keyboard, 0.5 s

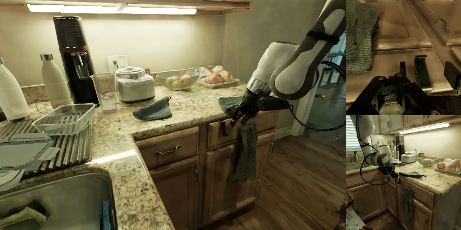R 270 341 667, -25 94 25, -91 -13 -40, 57. Camera 312, -1 40 92, 100 4 0

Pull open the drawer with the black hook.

> a14 f38 w16 i5 e1 j3
